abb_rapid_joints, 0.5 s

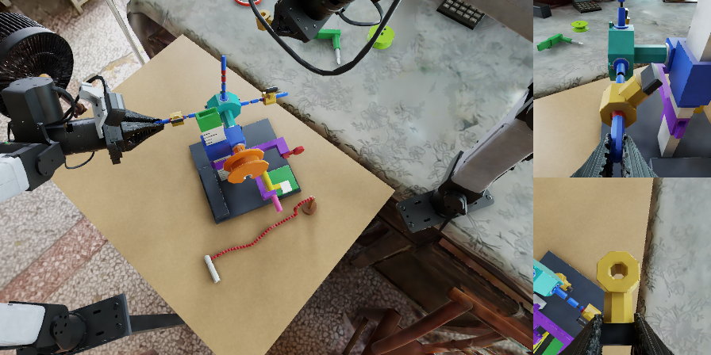R joints 39 93 104 -63 0 1, 320 -135 299, 47 38 -79, 61 -79 -1, 21. L joints -22 91 49 7 60 32, 287 120 175, 3 -96 -28, -100 -3 0, 8. Camera -83 15 709, 36 -10 -93, -32 -95 -2
T_ROB_R: MoveAbsJ [39.3,93.4,103.8,-62.7,0.5,1.3], vmax, fine, tool0;
T_ROB_R: g_MoveTo 20.7;
T_ROB_L: MoveAbsJ [-22.5,91.0,48.6,7.0,60.4,32.3], vmax, fine, tool0;
T_ROB_L: g_MoveTo 7.9;

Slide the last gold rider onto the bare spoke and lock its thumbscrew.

T_ROB_R: MoveAbsJ [51.6,90.3,104.0,-53.6,7.4,14.9], vmax, fine, tool0;
T_ROB_R: g_MoveTo 8.8;
T_ROB_L: g_MoveTo 4.9;
